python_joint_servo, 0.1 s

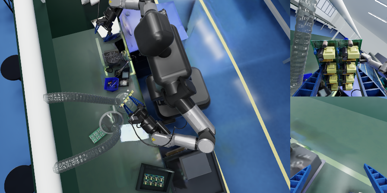R joints 9 -58 -16 -63 60 -60 -1, 346 -513 179, 70 39 -59, 50 -87 1, 102. L joints 37 73 7 -133 -3 -41 -3, 260 143 426, 44 -89 7, -71 -30 64, 62. Camera 217 368 1385, -7 -23 -97, -96 28 0
right.servo_j([0.160, -1.009, -0.275, -1.104, 1.040, -1.049, -0.012])
right.gripper.move(0.102)
left.servo_j([0.653, 1.270, 0.129, -2.321, -0.048, -0.716, -0.052])
left.gripper.move(0.062)

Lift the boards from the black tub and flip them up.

left.servo_j([0.633, 1.265, 0.127, -2.339, -0.011, -0.729, -0.062])
left.gripper.move(0.021)
